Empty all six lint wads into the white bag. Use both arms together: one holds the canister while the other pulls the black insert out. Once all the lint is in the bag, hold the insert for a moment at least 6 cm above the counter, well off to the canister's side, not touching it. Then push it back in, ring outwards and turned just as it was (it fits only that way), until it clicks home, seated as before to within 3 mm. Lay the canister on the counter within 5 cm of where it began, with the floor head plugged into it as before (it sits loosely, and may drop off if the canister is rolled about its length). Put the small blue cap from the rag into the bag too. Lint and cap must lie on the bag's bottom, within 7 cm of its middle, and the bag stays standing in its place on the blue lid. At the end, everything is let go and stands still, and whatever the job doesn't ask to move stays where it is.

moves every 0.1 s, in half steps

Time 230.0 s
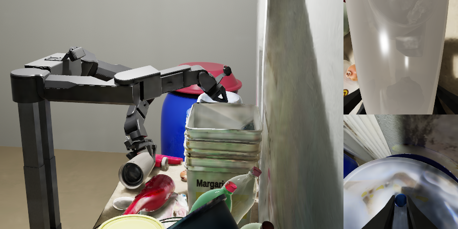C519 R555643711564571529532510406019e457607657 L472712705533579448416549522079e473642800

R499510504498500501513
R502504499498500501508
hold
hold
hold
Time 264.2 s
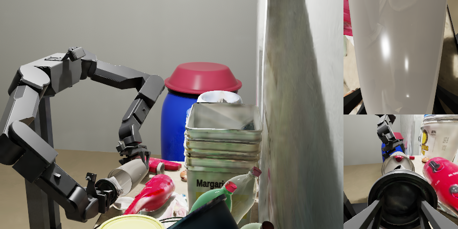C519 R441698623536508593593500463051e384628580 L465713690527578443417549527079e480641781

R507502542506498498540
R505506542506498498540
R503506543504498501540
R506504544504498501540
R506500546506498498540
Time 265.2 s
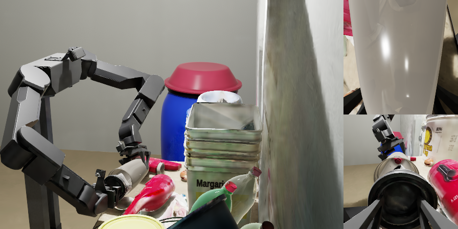C519 R447702638537508593593500463051e389633582 L465713690527578443417549527079e480641781

R503498543506498500540
R502498539504498501540
R502498537504498499540
R501496533506498498540
R500496531506498500540
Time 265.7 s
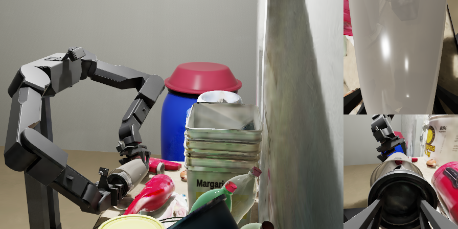C519 R448703644536507593593500464051e391635583 L465713690527578443417549527079e480641781

R498496523504498501540
R496494516504498501540
R495494512504500501540
R497494511504500499540
R495494512504500501540
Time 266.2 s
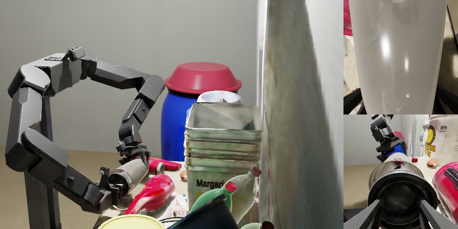C519 R449703645536507593593500464051e392635583 L465713690527578443417549527079e480641781

R493494512504498501540
R494496510504500499540
R499498504502500499540
R497498503501500502540
R500498500500500500540
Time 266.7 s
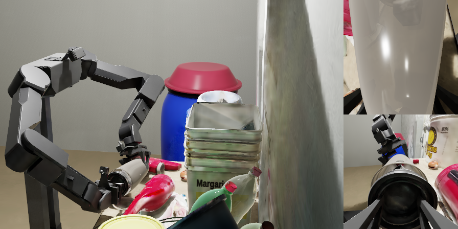C519 R448703646536506593593501464051e391636583 L465713690527578443417549527079e480641781

R502498499500500500540
R501500498500500500540
R501500498499500498540
R501502498498500501540
R501500498498500501540
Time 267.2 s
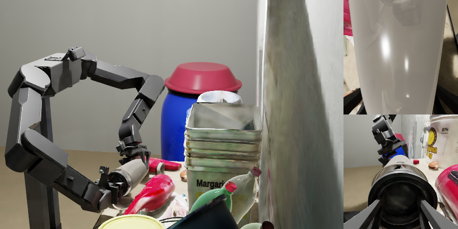C519 R448703646535506593593501464051e391636583 L465713690527578443417549527079e480641781

R501500498500500500540
R499502498500500500540
R499502498500500500540
R501502498500500500540
R502506501494500502540
R502512508488500503540
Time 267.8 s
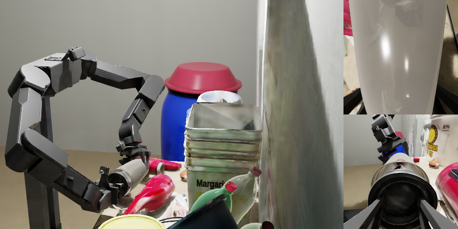C519 R448704647535509593593501464051e391636583 L465713690527578443417549527079e480641781

R502506514492500502540
R500502516499500502540
R501500518501498502540 L499494496
R503500524500498500540 L499494496
R504500530500498500540 L497494497
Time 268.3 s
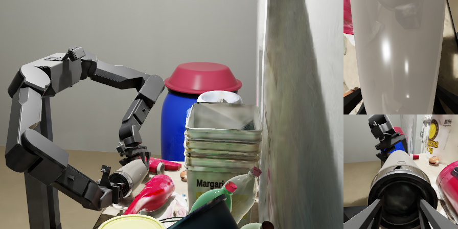C519 R449705648536512592593500463051e392636583 L465713691527578444417548527079e479641782

R503500532502496501540 L497494497
R501498533502496501540 L497496497
R503498532501498502540 L497496497
R502496537502496501540 L495496497
R502496539504496501540 L497498497
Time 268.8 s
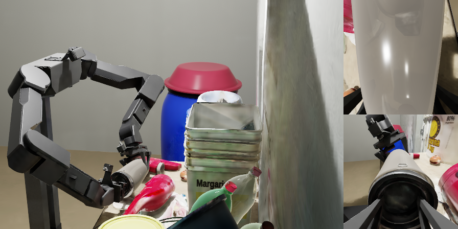C519 R450706651537514592593501463051e393637584 L466714692528578444417548526079e479641782

R505496542504494499540 L497498497
R506494546504494499540 L496496493
R504494545504492501540 L494498493
R500494539504494501540 L495498495
R501496527504494499540
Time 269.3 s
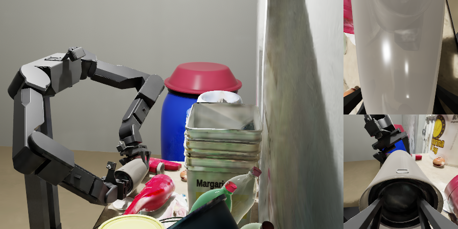C519 R452706657535514593594501465051e396639585 L465713691527578443416548526079e479641782

R498494521506494500540
R500496523504494501540
R500498523504494499540
R501498520502498499540
R501498518500500500540
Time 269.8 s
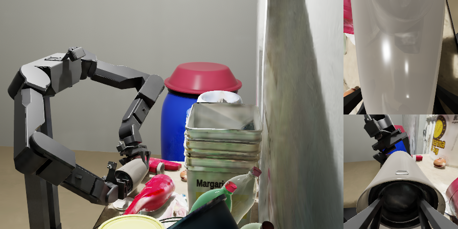C519 R452706658534514593594501465051e397639585 L465713691527578444417548526079e479641782

R499496519500502500540
R498494517500504500540
R496490516502500499540 L495498495
R500490515506496498540 L495496495
R500492515506494498540 L495496495
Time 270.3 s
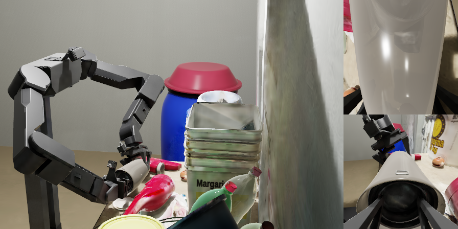C519 R453706658536515592593500464051e396639585 L466713692528578444417549526078e479641782

R500494515506494498540 L495498495
R500496516504496499496 L493498498
R500498516 L495498497
R498498517 L495498497
R498496515
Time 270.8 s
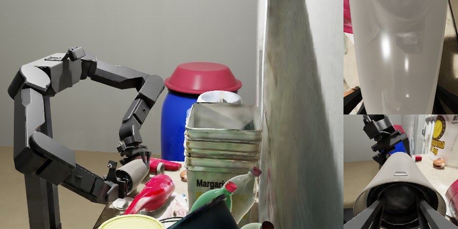C519 R453706659535514593593501464048e397639585 L466713691528578444417549526078e479641782

R499496513
R498496509
R498498509
R498498509
R498496509
R498496507
R498496507
R498498507
R499498504
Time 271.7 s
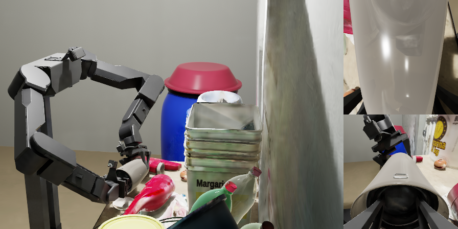C519 R453706660534513593594501465048e397639586 L465713691527578443417549527078e479641782

R499498504
R499498504
R499498502
R499498502
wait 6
R498500501498502501500 L502502506
R497498497 L505502509
R492496486 L505502511
R491496474 L506502513
R486496456 L506502515
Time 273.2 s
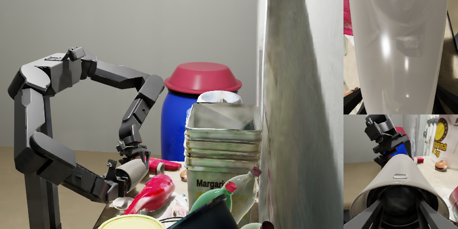C519 R452704660533512594594501466048e396639585 L464713691526577442417548527078e479641782

R482500441 L511504518
R481504424494506502500 L520506526
R482508405490508503500 L529506531505496496490
R486486404488510503500 L534506534505494496490
R490462405488512501500 L544504540507490494490e494492537
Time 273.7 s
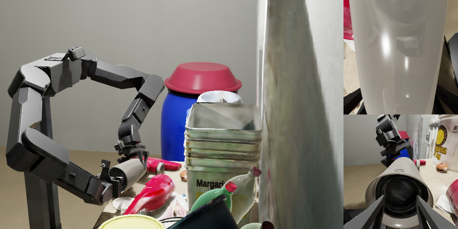C519 R447699651531510595595502469048e391634582 L463713691523577441417547529078e479641783

R501434421487516504500 L549504542507488494490e494490537
R505418443488516508500 L548504539505486495490
R523388465488518508500 L542510540507488496490
R538376473482524511500 L545510542507488496490
R543366482482524509500 L550508544509486495490
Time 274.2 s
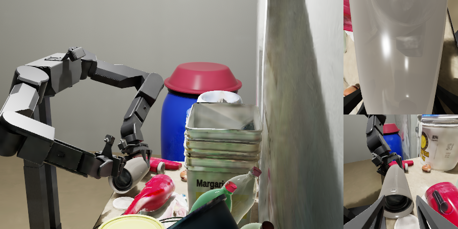C519 R453675646541525588589509456048e380618578 L466712695526578443416547527078e479640787

R542368488482524509500 L554508545509484493490
R551378498482526511500 L552506540508488492490
R560382506483528513500 L550506540511488493490
R568392521481526514500 L550508538512488492490
R579398536481524514500 L549508536511488493490
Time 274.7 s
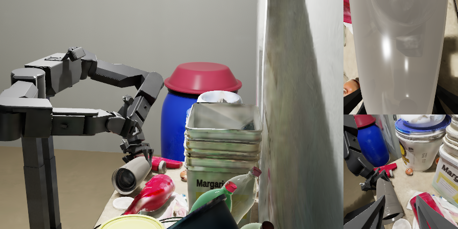C519 R469647650554546570574513435048e380605579 L468713697528580446416547527078e479639788

R586406555483522513500 L545508535511490493490
R588412555483522513500 L544510538512490492490
R591420552482524517500 L544508533510490491490
R599420550481526515500 L541506530507490494490
R611432550485526512500e616442574 L539504529507490494490
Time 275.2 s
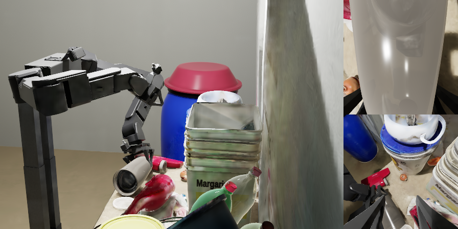C519 R489629670555566550560510421048e408591591 L469714698529581449416547528078e479639788

R624442545487528512500e613450587 L540504526507490494490
R628466550491528513500 L540504526505490495490
R630478551492526510500 L540504526504492493490
R627496548492524510500 L534504524505492495490
R632508542492526510500 L519504517503494497490
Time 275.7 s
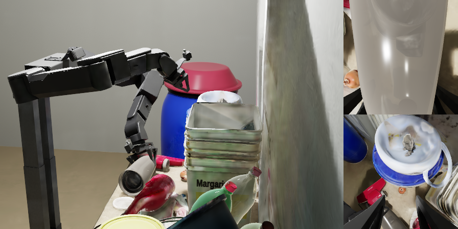C519 R515624693553576536550506414048e436582619 L473714701532582452416548526078e479637789

R628512537494526508500 L508502506
R626512534494526508500 L503502503
R605508513496524507500 L503502503
R592508493497524505500 L503502503
R561508465499520502500 L503502503
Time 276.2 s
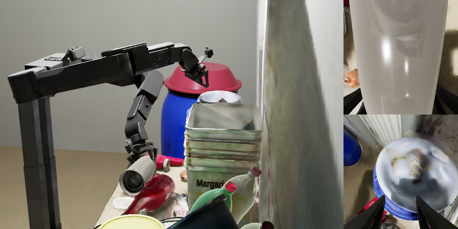C519 R534625711552581528543504410048e449582646 L473714701533581452416548525078e479637789

R543504445500518500500 L503502503
R527502447500514500500
R525502447500514500500
R524502446500512500500
R524502446500512500500
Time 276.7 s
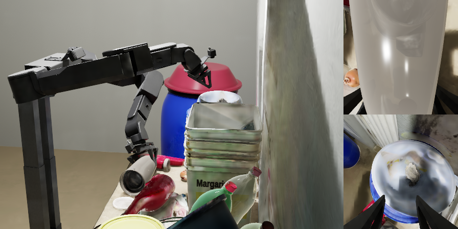C519 R536626709553581527540504409048e450582648 L474714701533581452416548525078e479637789

R519502455500510500500
R512500470500508500500
R505500486
hold
hold
hold
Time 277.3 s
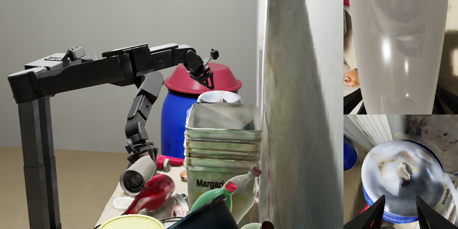C519 R538626705554581525537504407048e450583647 L474714702533581452416549525078e479637790

R515506494498494499490 L500500500500500500523
R533512491495490497490 L500500500500500500523
R547516483493496498483 L492486508500500500520
R547518489493494496489 L481468515
R541514505495490495482 L468448521
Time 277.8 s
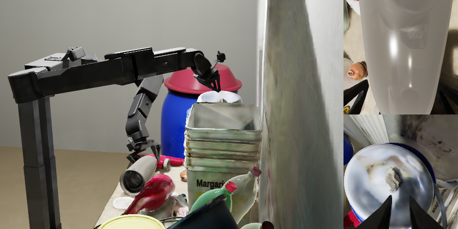C519 R546629700554580525545498411023e452585650 L475711705535582454416549524099e478635793

R542514501495492495487 L458438522497506503500
R542518495495496495486 L448420531497506503500
R539520498495496497493 L443406541497506503500
R530528504 L443394551495506505500
R525534510499500498500 L453392556495506505500
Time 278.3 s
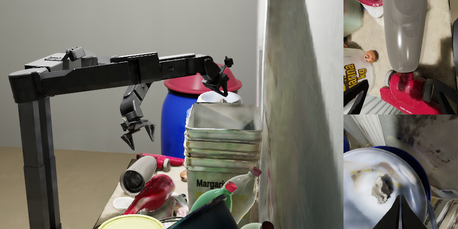C519 R554634699555580525550493414002e455591660 L468691718535582454416549524099e473622808

R516542514 L479394566496506501500
R511544516 L498398569
R501532527501500502500 L512406567
R495520535502502501500 L515414562
R488508541504502501500 L506436546
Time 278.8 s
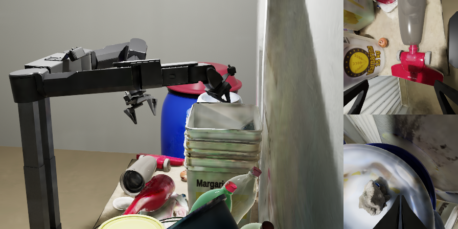C519 R557642699556580523546493411002e456596663 L471669736534582453417549525099e456604831

R478504548505500503500 L507450533
R474504555505498503500 L497476511
R476498550507498502500 L501490502
R478494541509500502500 L493502496
R478494541509502502500e501504487 L493502496
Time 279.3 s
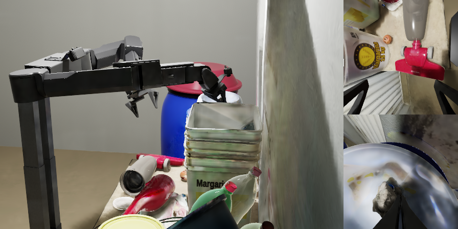C519 R553644706556580522542496409002e456595662 L472664739535581453417550525099e449601836

R475486538507500502500e499500488 L491502496
R475480538507498502500 L493502496
R475454523 L493502496
R477426513504496501500 L493502496
R464404496505496496513 L495502495
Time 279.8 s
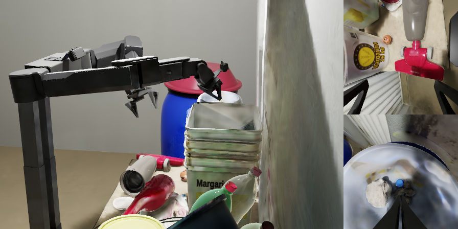C519 R548637708554581523540499408005e455593657 L472664739534581453417550525099e449601836

R446402486507498494513 L495502497
R421426476505494495526 L496502499
R405442480503490495520
R409454494503488495522
R422456503503488495513e467484434
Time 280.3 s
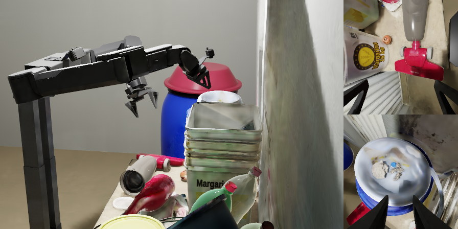C519 R533623697558578524538500408040e447583637 L472664739534581453417549525099e449601836

R450472516503490497507e483494467 Le501510502
R476484519501492498500 Le499510502
R488494518 L496504499
R492492515 L496506501
R492492515 L498504501
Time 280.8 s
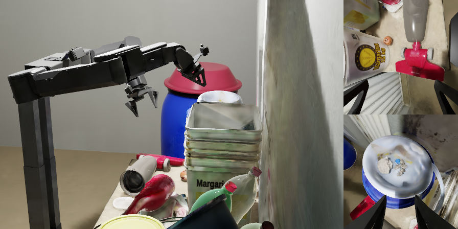C519 R530621698558577526540500408043e445583633 L472663738534581452417550525099e449602836

R492492515
R494492514
R494494510
R495496505
R497498505
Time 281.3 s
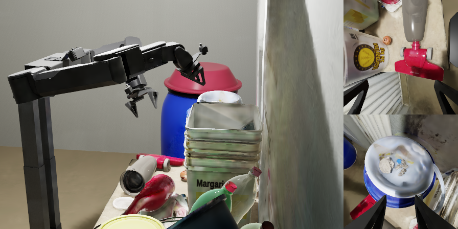C519 R529620699558577526541500409043e445582633 L471664738534581452417549525099e449602836

hold
hold
hold
hold
hold
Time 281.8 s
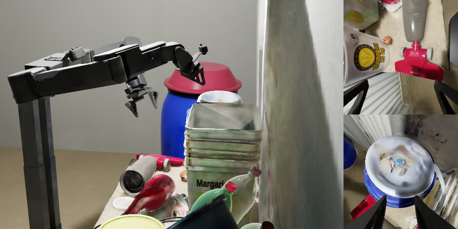C519 R529620699558577526541500409043e444582633 L471664738534581452417550525099e449602836

hold
hold
hold
hold
hold
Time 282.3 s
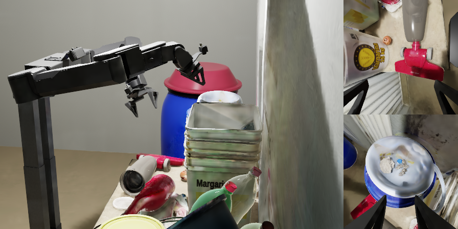C519 R529620699558577526541500409043e444582633 L471664738534581452417550525099e449602836

hold
hold
hold
hold
hold
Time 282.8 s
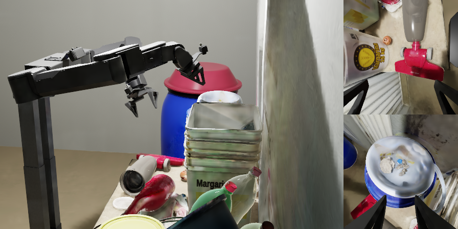C519 R529620699558577526541500409043e445582633 L471664738534581452417550525099e449602836

done
